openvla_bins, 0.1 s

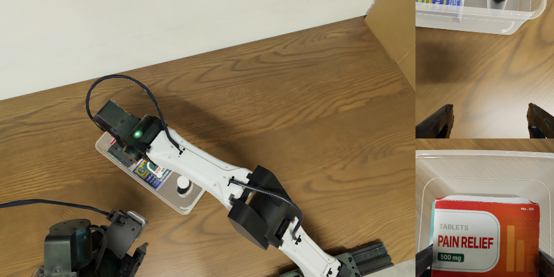R -211 13 725, -39 6 92, 59 -75 30, 67. L -163 220 575, 25 -7 97, 87 46 -19, 54. Camera 776, 0 -37 -93

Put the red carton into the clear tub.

128 129 130 127 129 127 71 128 128 128 128 128 128 148
